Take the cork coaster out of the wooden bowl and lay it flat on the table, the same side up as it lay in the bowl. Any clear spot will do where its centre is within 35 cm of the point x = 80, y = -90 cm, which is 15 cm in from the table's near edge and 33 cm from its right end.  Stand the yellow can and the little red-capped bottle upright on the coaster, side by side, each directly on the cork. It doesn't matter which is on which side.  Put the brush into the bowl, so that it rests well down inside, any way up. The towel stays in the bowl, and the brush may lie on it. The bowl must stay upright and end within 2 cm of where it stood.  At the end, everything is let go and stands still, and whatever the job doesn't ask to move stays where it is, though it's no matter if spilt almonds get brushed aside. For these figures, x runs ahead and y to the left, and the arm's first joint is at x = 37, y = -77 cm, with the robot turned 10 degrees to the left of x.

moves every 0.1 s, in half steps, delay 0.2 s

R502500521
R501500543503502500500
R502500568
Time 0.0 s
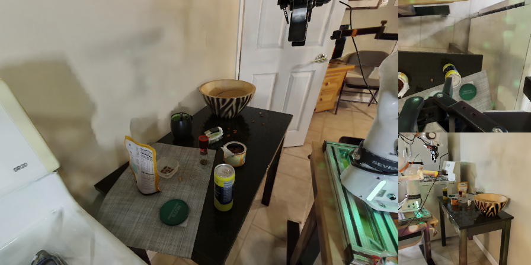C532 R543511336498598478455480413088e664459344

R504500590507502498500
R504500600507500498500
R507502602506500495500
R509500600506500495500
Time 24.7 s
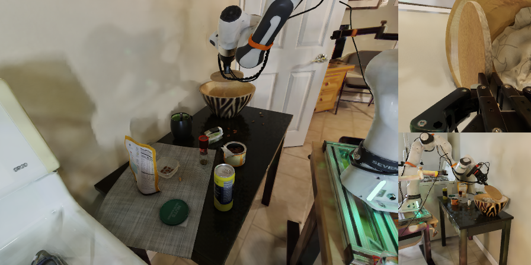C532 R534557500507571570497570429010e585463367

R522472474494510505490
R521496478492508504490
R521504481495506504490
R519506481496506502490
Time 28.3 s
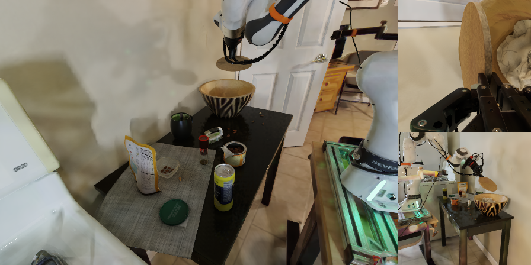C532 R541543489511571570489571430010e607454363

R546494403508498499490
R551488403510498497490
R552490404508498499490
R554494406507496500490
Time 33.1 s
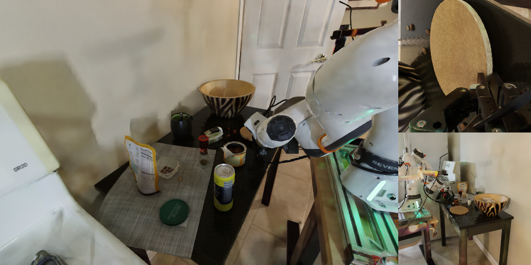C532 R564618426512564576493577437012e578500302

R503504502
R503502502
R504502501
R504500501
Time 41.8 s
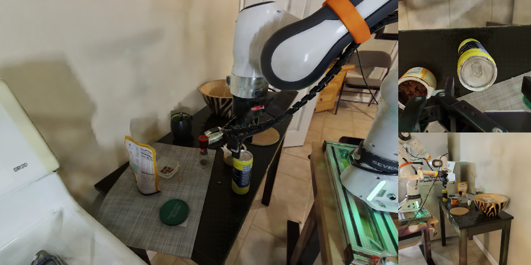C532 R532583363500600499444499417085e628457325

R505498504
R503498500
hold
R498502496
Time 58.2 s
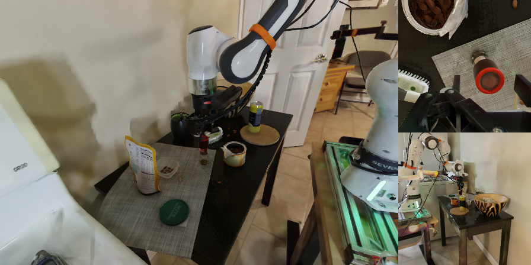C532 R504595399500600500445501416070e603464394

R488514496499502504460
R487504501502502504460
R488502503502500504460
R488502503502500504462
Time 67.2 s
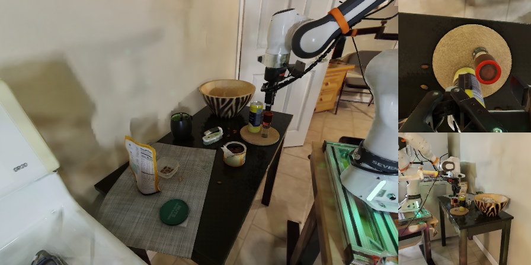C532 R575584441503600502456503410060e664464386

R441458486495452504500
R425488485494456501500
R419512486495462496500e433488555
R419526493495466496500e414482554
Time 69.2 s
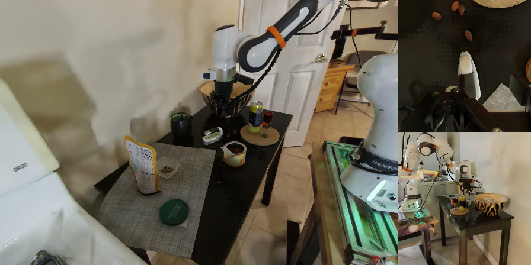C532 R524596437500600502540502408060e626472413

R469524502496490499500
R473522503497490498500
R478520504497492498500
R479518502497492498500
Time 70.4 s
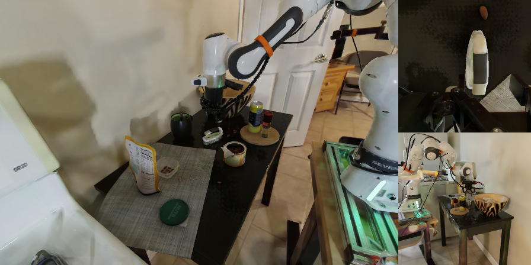C532 R514601436499600501550501413060e619480419

R498508503
R497506500
R497502498
R498500499
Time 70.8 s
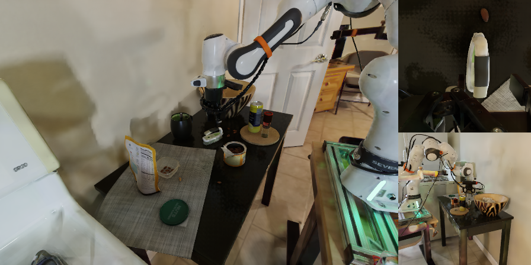C532 R515602437500600501551500414060e619481420

hold
R500496500
R501494498
R501496498
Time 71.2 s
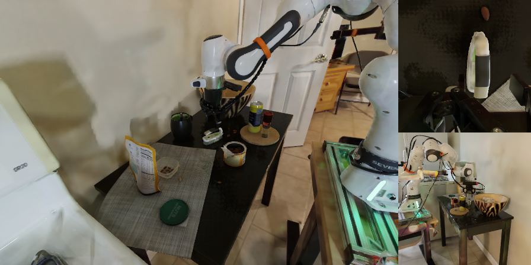C532 R514603437500600500551499414060e619482422

R501496498
R503496500
R503498500
R504498501
R504498501
R504498501
R504498501
R504498501
R504498501
R504498501
R504498501
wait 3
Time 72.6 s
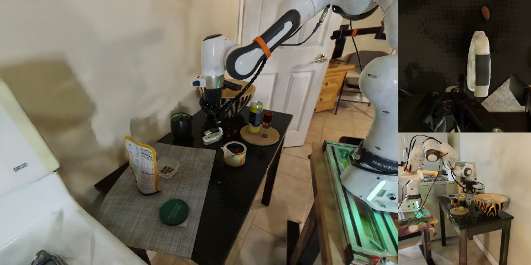C532 R514602437500600500551500414060e619482421

hold
hold
hold
hold
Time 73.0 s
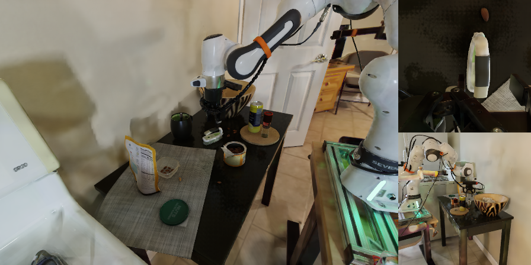C532 R515602437501600500550500414060e619482421

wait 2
R495514504500496503500
R492526507499490504500
R492540507499492504500
R491552506498492503500
R486560502496494505500
R480562497496494505500
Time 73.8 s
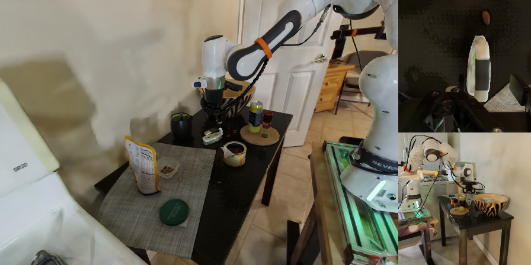C532 R516604438501600502552501414060e619482422

R478550496496496505460
R477538498496498505460
R476526500496498505460
R476520502496500505460
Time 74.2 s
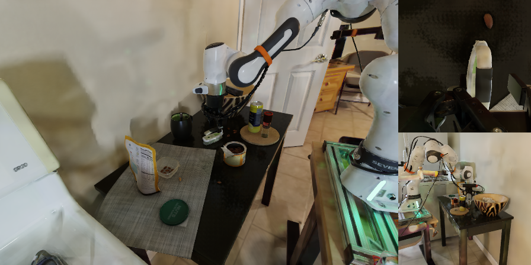C532 R517609438501600502553501415051e618484423

R475518504496500505464
R475518504496500505475
R479518502496500505482
R486516499498498503482
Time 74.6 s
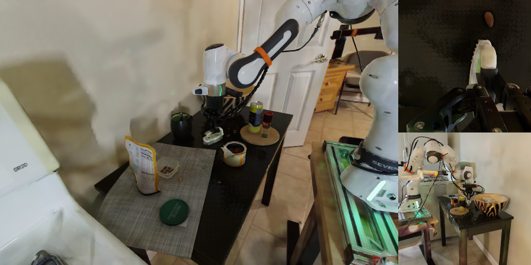C532 R515610438501600501553501415018e618485423

R496494499496500502482
R501472498
R502430497497504500490
R502390497497508500490
R510356497497512498490
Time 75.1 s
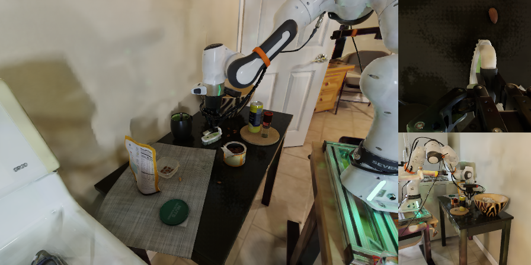C532 R514608438499600501553501415018e619484423

R516336499499514494490
R523332509500514493490
R529334518501514491490
R534362535501512491490
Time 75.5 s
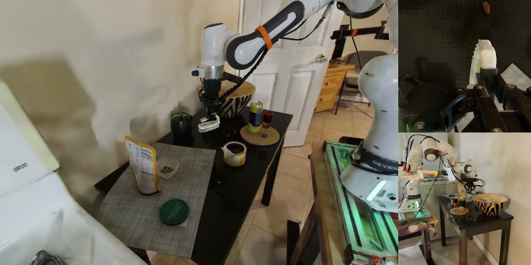C532 R512590438497600499546501411018e623480420

R538386550500512493490e527464463
R538418563499510494490e521482481
R538440570496508495490
R536460573494506495490
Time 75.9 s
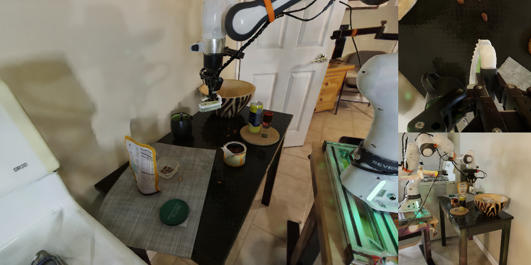C532 R514570445498600502538503407018e627473414

R535472575492506497490
R532484575492504497490
R529492576491504499490
R526496576491504499490
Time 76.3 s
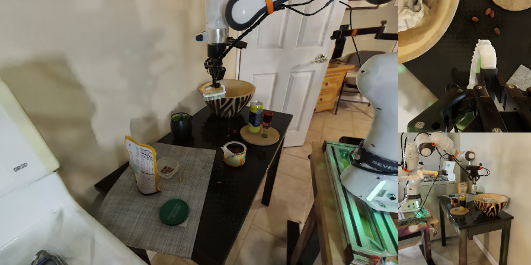C532 R519565458499600504531504405018e630472413

R523498576490504500490
R521500577491502499490
R517500579491502499490
R516498581491502499490
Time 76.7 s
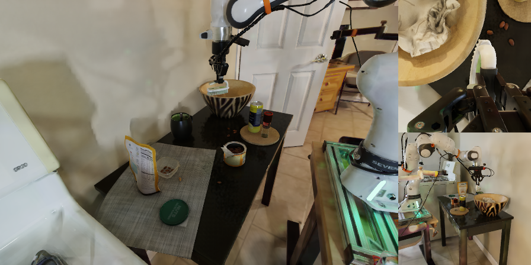C532 R524564471499600504526504403018e630475416

R516498583491502499490
R518498585493502500490
R516498586493502500490
R517500589494502498490
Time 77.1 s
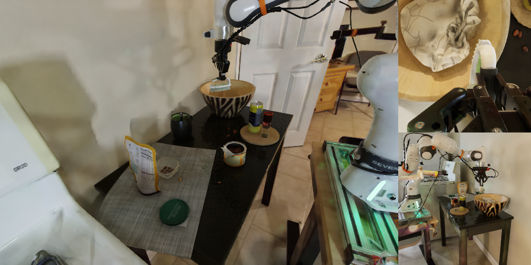C532 R528565486500600502520502402018e628479420

R517500589494502498490
R514502589496502499490
R514502589496502499490
R514510589496502499490
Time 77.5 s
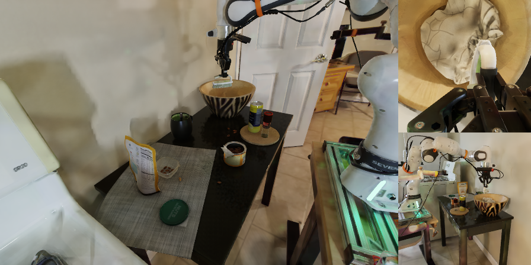C532 R532565499500600502515502401018e626484424

R515516588494502501490e463568537
R512530583494504501490e463572537
R511544577494506501490
R509560566494506501490
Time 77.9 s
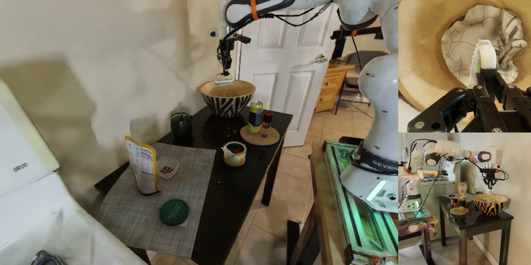C532 R536568512500600502510502401018e623491428

R506570554494506501490
R500550534
R496546526497502500490
R493538520
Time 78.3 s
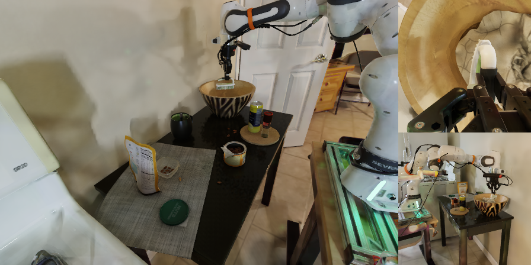C532 R538577519501600501505501400018e620499431

R493534517500502503490
R491526516
R492524514
R492520511
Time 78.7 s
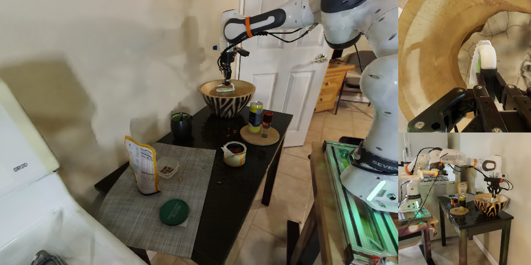C532 R538585521501600499504499400018e618503433

R492516511502502501490
R490514510
R490512510
R490510510502502501490
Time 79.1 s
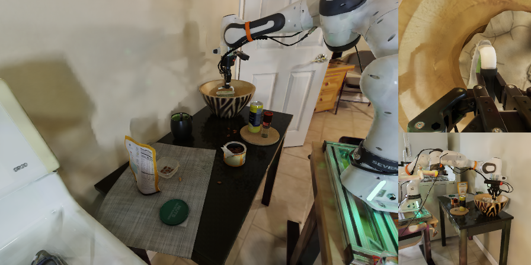C532 R539589521501600499503499400018e618506434

R490510510
R491506509
R491502509
R493496510
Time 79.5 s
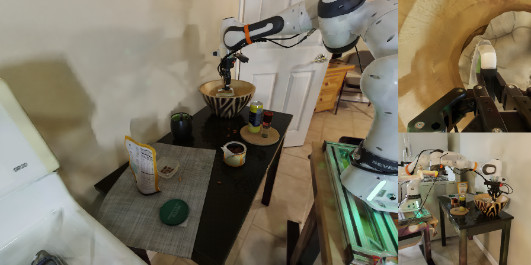C532 R538592521501600499502499400018e618507434

R493494510
R493494510
R494494508
R494496505
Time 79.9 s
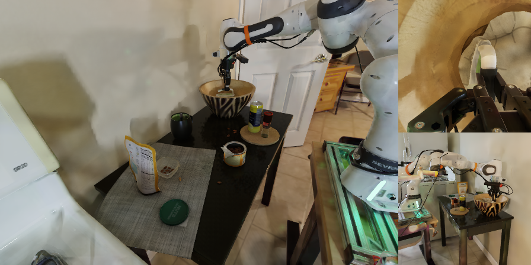C532 R538592522501600499502499400018e618507434

R496498502
hold
hold
hold
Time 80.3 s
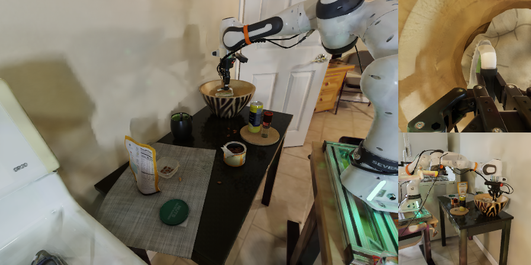C532 R537592523501600500501500400018e617507434

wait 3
R507500498500516500490
R512502497500530500490
R514500495500532500490
R516500492499538502490
R519500487499544502490
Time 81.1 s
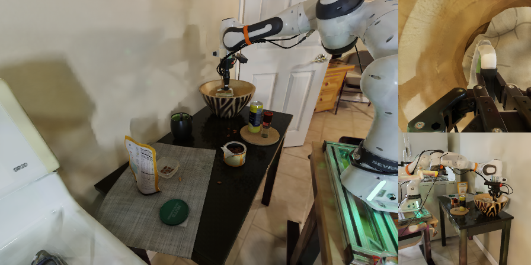C532 R538592523501600500495500400018e617508434

R517500483499538502490
R521502478497540500490
R523500475498544499490
R523496475498540499490
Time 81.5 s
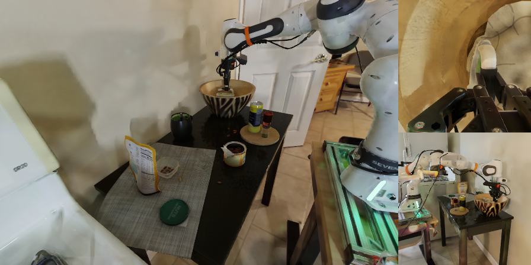C532 R539593524500600501477501403018e618508435

R526496474498540499490
R528496471497544498490
R527496473497536498490
R527498473497538498490
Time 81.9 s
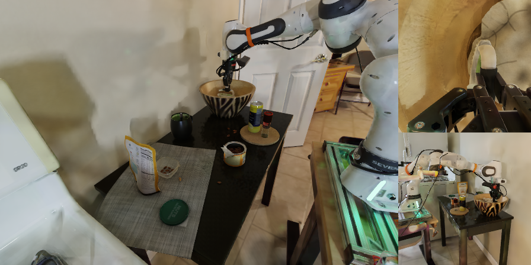C532 R540594524499600501458500409018e620507435

R526500472497538498490
R526500472497534498490
R524502470498534496490
R526504472498534496490
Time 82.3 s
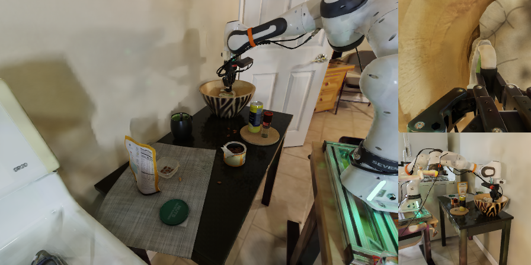C532 R542595523499600501443500418018e621506434

R523502472497528498490
R523504472497526498490
R523506472498524499490
R522504474498520499490
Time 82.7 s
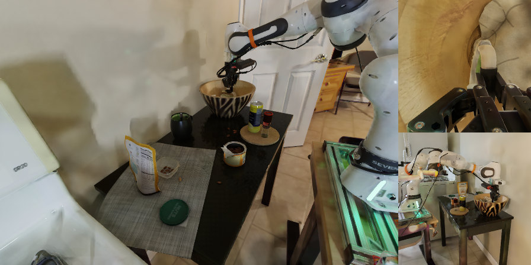C532 R544597523499600501431500427018e622505434

R520508473497514498490
R517508473497510498490
R516508475497508498490
R515510476497506498490
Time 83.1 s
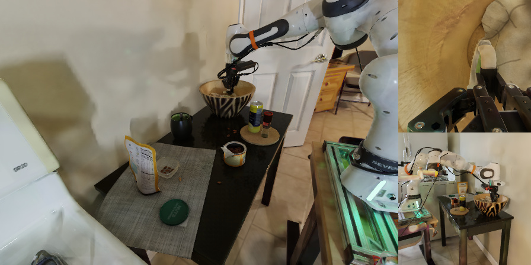C532 R545599522499600501427500431018e623505434

R515512479
R514512481
R513516482
R500500500500500500490
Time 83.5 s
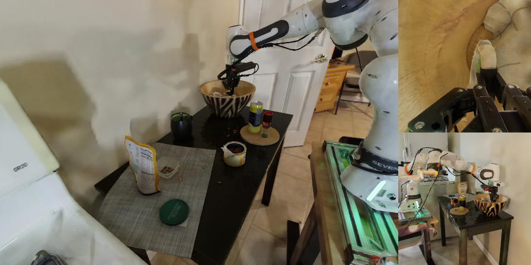C532 R545600522499600500427500432018e623505434

R500500500
hold
hold
R500500500500500500527
R500498500500500500527
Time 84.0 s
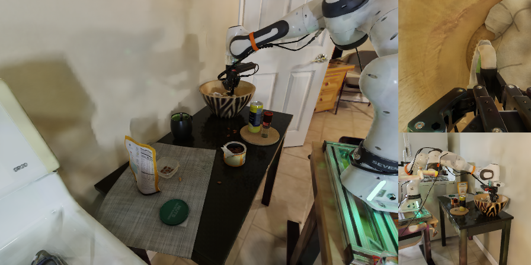C532 R545601522499600500427500432018e623505434

R500496500500500500527
R500494500500500500525
R502474494498500499515
R504454491498500499505
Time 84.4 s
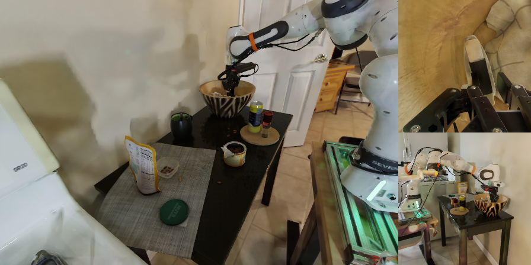C532 R544601522499600501427500432034e623505434

R505416486
R504384481
R498356469495498496500e509442477
R495342456494498495500e506440472
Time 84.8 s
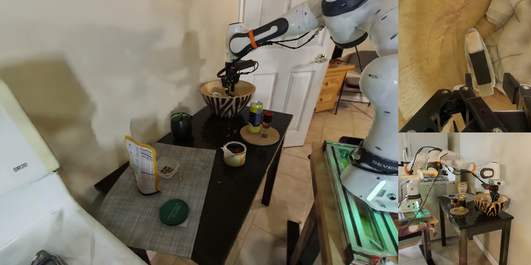C532 R543593524497600503426500433044e622502433

R485342442491498496500
R481348431491498496500
R474366417492500494500
R469382406494500495500
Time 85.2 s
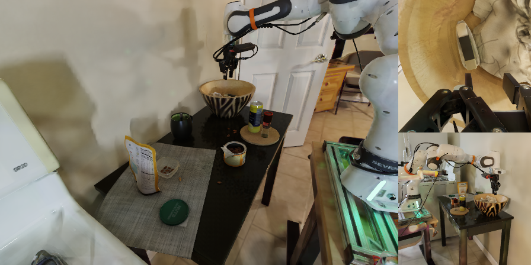C532 R539573521497600503426500432044e621495430

R473412408495502494500
R480436411495502494500
R498468432494504491500
R512488449494504491500
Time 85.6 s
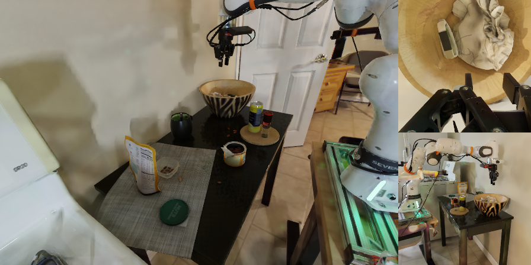C532 R530554511495600503428499431044e619487425

R521500464493504492500
R522504469493504492500
R523504472493504492500
R523504472493504492500
